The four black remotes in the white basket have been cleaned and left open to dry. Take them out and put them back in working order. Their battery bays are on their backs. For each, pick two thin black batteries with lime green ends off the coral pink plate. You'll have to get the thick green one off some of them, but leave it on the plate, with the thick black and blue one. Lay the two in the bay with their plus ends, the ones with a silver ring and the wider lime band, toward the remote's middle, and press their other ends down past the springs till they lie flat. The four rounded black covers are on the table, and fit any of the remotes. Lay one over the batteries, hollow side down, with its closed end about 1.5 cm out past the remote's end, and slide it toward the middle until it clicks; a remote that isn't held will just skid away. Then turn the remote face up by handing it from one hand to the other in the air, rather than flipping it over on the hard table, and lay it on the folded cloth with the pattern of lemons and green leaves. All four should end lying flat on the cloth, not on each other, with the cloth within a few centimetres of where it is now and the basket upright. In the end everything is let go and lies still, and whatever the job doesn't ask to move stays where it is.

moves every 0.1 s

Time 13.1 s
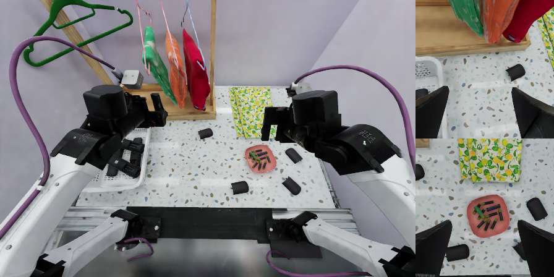C562 R554611321502566575600496500086 L448608336515546587599488489086

R501513498498498500484 L489504495498497500500
R503526496496495500484 L477507490496494501500
R503539493495493500489 L466511484493491502500
R504539494496491501500 L458511480492489502500
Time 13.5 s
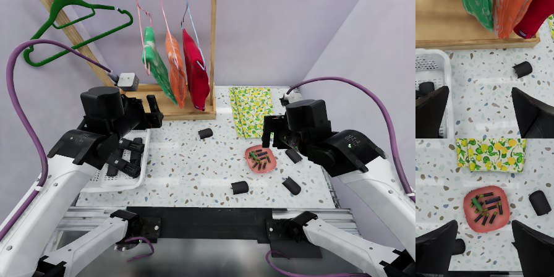C562 R555622318501572570600494504070 L442611335509550586599489496086

R502536496498490502500 L457510477492489502500
R499520501501492503500 L470508482494492501500
R498521502501491503500 L471511481493493502500
R498523502501491503500 L470512481493493502500
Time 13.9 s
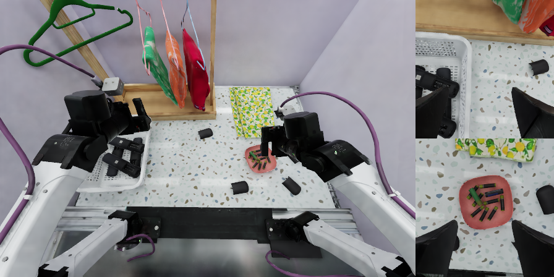C562 R557633315496576565599495511070 L431613330499556583599490508086

R500533500500490502500 L462514478492491502500
R500523500500492502500 L471509482494494502500
R498521502501491502500 L472509481494495502500
R498521504501491503500 L471510481493495502500
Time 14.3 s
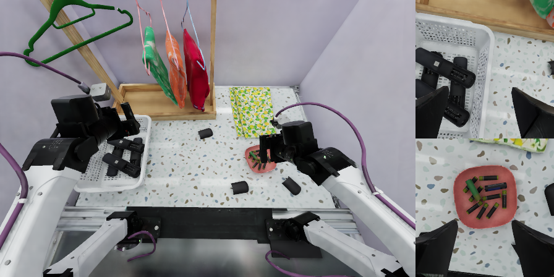C562 R558644313492579561598496517070 L420617326490561579598492519086

R500531501500490502500 L463513478492492502500
R500528500499491502500 L463512477491492502500
R498520503501492502500 L469511479492494502500
R496511506502493502500 L476509482493496502500
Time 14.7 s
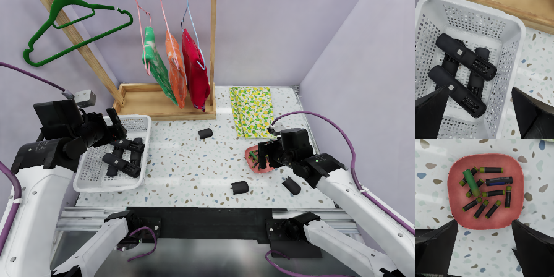C562 R559653311488581557597498524070 L408620321480567572595496531086

R497508506502495502500 L481508486494498501500
R498507505501496502500 L485507489495499501500
R498505505501497501500 L488506491496499501500
R498503504502497501500 L491506492496500501500
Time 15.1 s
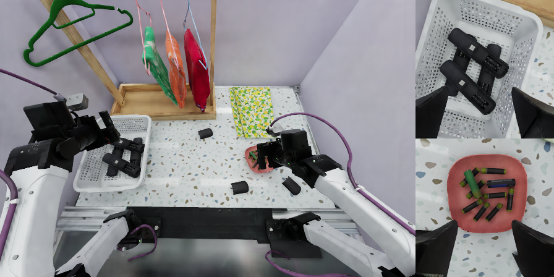C562 R559656311486581557597498526070 L403621318476569569594498535086

R498501504502498501500 L492506493496500500500
R498500503 L492507494496500500500
R498499504 L492507494496499500500
R499498504 L493507495497499500500
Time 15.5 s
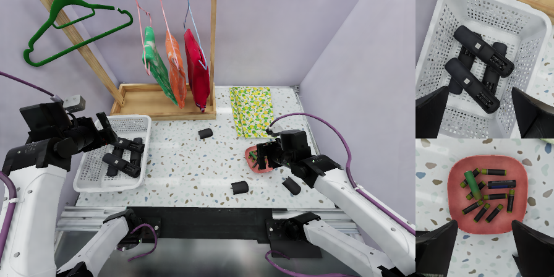C562 R558656312485581557596498527070 L400622317474570567593500537086

R499499503 L494506495
L496505496
L498503497
L500503498
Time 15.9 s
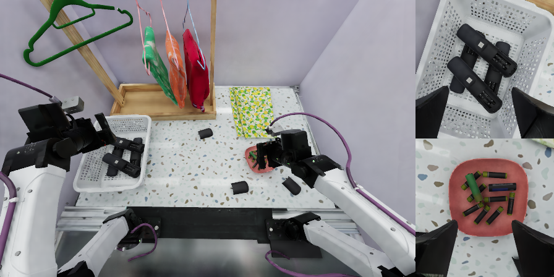C562 R558656312484580558596499528070 L399623316473570566592500538086

L500503499
L500503499
L500502499
L500502499
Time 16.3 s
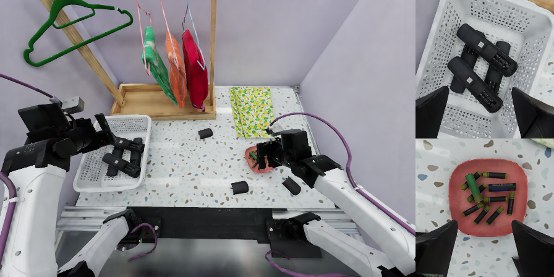C562 R558656313484580558596499528070 L399623316473571566593500537086

L500502499
hold
hold
hold
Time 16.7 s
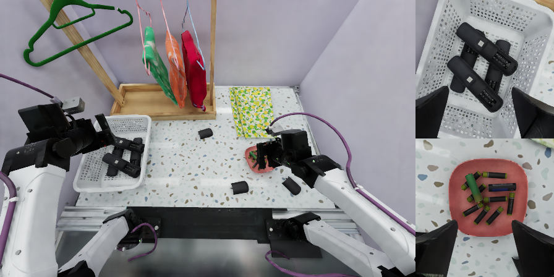C562 R558656313484580558596499528070 L399624316474571565593500537086

hold
hold
hold
hold
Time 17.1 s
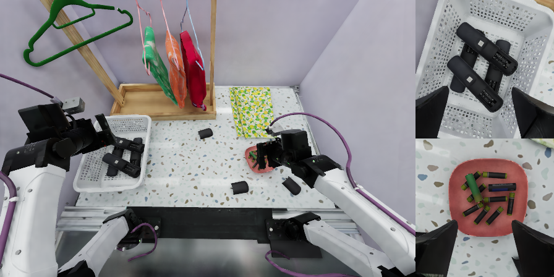C562 R558656312484580558596499528070 L399624315474571565593500537086

hold
hold
hold
hold
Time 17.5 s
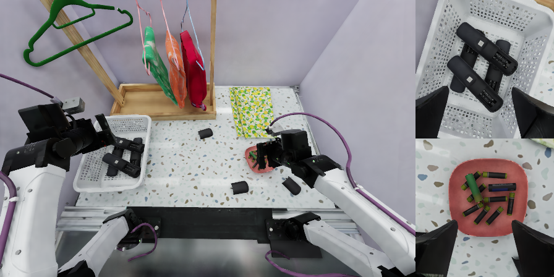C562 R558656312484580558596499528070 L399624315474571565593500537086

hold
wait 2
R502501502498508502460 L498509498497494497482
R504502504496515504460 L496518496494489494482
R505502506495522505460 L493526494491483491487
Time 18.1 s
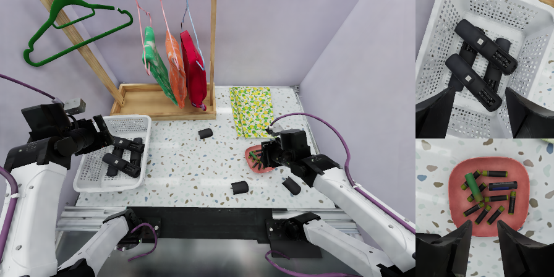C562 R558657312486581556597501523030 L399626316474574562592498540069

R506500508495527506483 L492531492490479490500
R506496511496529507488 L490531490490476490500
R505491514497530507500 L489530490490474490500
R506490516497531507500 L489529490490473490500
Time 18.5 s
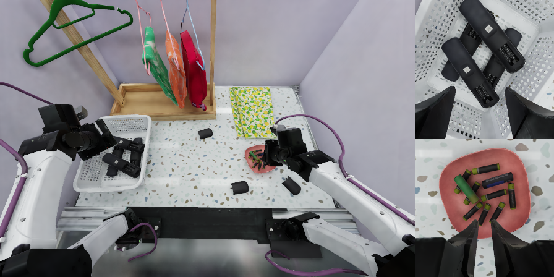C562 R560660313494585552600508500016 L397636314473583548582495557068

R506490515497531507500 L489529490490473491500
R507492514496532507500 L490529489490474491500
R507493512496532506500 L490528490490474492500
R507493512496532506500 L490528490490474491500
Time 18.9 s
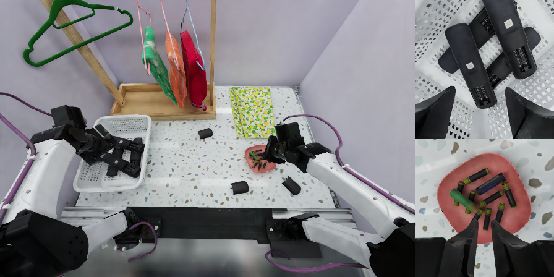C562 R561661315502588548595513473016 L395646312473591532567494574068

R507493512496531506500 L491528490489474492500
R506492510498524504500 L493517492493480495500
R506493510498523503500 L494513494494482496500
R506493509498522503500 L494510496495484497500
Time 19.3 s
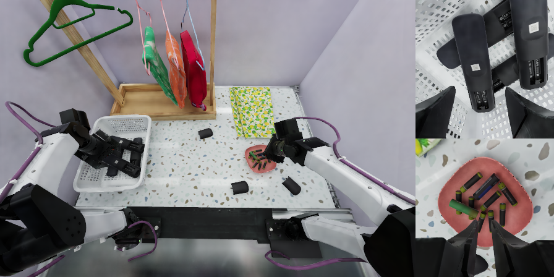C562 R562661317507590542586516452016 L394654309476595519552496585068

R506493509499521502500 L493510496495485497500
R507494510498523503500 L494505497496489499500
R507494509497526503500 L494498499498493501500
R507495511496529504500 L495493501499495503500
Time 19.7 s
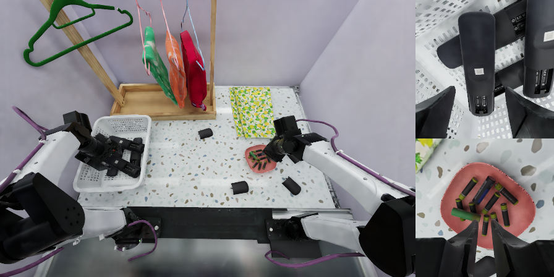C562 R563662318510592537575517436016 L394658308479597513545498590068

R508496510496530504500 L495493501499496503500
R507497509495530504500 L495493501499497503500
R508498507495531504500 L495493501499498503500
R506499507495531504500 L495493501500498503500
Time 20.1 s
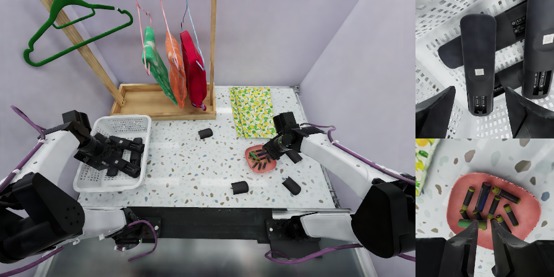C562 R564664320513595528555517418016 L393657309477597512543498590068

R506500505495531504500 L497495501
R505498503496523503500 L499498500
R504495503498516501500
R503492503500509500500
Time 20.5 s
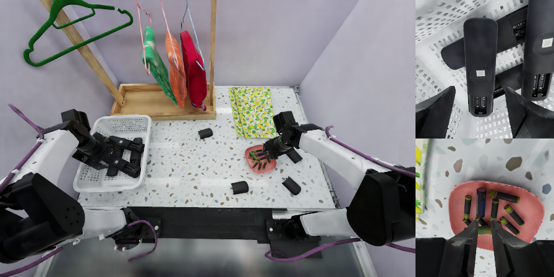C562 R565666321515596522537515408016 L392657309475596512541499591068

R501491504500506499500
R501492504500504499500
R501492504500503499500
R502494502
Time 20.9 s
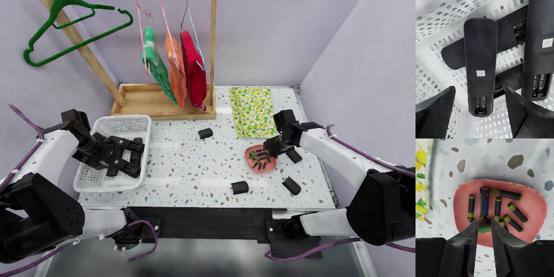C562 R565664322514596522534516407016 L392657309475596512541499591068

R502497500
R502500498
hold
hold
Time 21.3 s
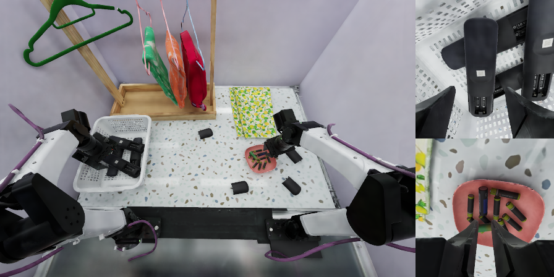C562 R565664321516597521533515407016 L392657309475596512541499591068

hold
hold
hold
hold
L503506498500502501493
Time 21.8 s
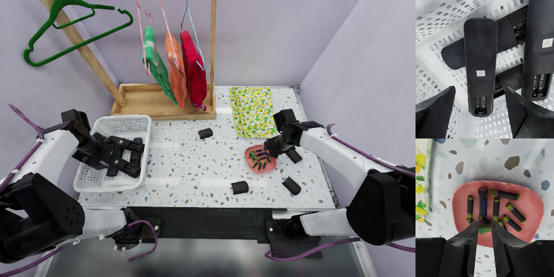C562 R566664321516596521533515407016 L392657309475596512541499591067

L505513495500503502493
L505518495500502502495
L503521496
L499518501
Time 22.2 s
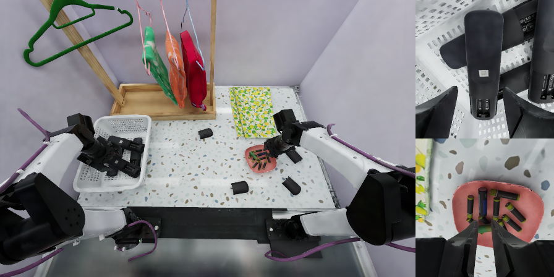C562 R566664321516596521533515407016 L394661307476597511542500591062

L497517503502501502500
L497518502
L498519501
L499517500
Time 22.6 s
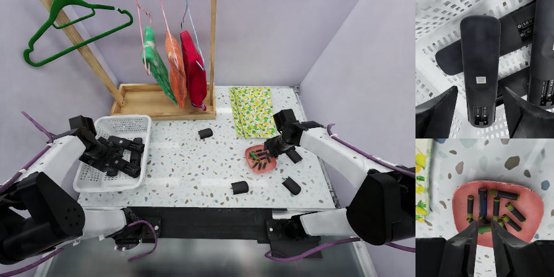C562 R566664321516596521533515407016 L393663308475596513542498591062

L499517499
L500518498
L499519498
L500520499
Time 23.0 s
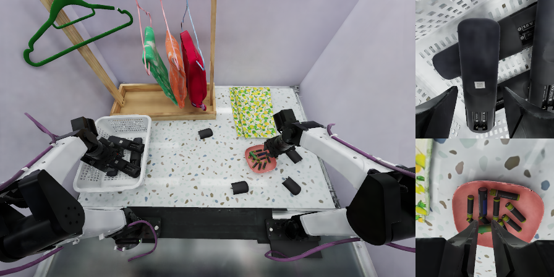C562 R566664321516596521533515407016 L393665309475596514542498591062

L499517499
L500514498
L500512497
L501511496
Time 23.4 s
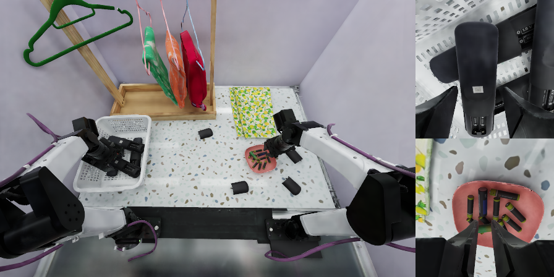C562 R566664321516596521533515407016 L393666309474596514542498591062

L501511495
L501511495
L501510495
L500506498
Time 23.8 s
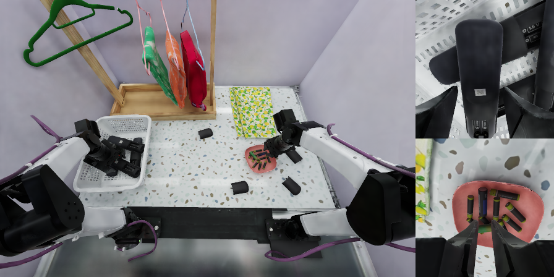C562 R566664321516596521533515407016 L393669308475596512543499590062

L499502499
hold
hold
hold
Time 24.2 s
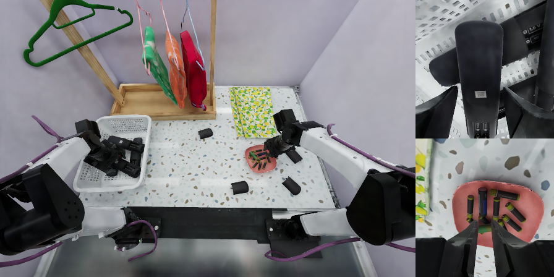C562 R566664321516596521533515407016 L393669308475596513543500590062

hold
L500500500500500500460
L500500500500500500460
L500500500500500500460
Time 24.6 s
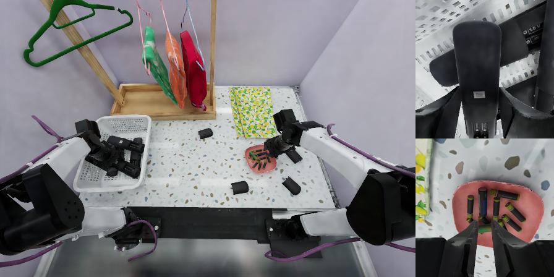C562 R566664321516596521533515407016 L393669308475596513543500590049

L501500500500500500460
L501500500500500500460
L500500500500500500460
L500486499
L500472499
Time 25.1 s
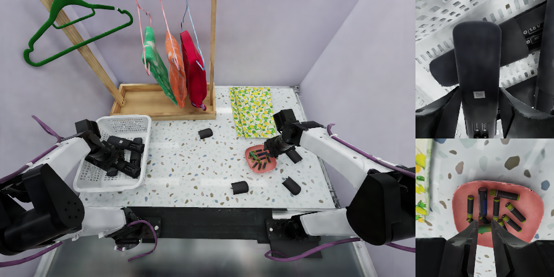C562 R566664321516596521533515407016 L393669308475596512543500590049

L503449499
L505426501501499501490
L517417499503498501490
L531419491502497501490
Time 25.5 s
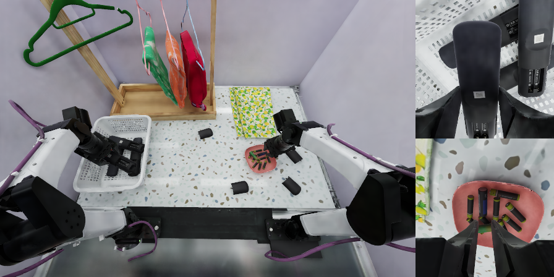C562 R566664321516596521533515407016 L394651310473595515544499590049

L545443481499496499490
L549463475496495498490
L547475475497494498490
L532482481498493499490
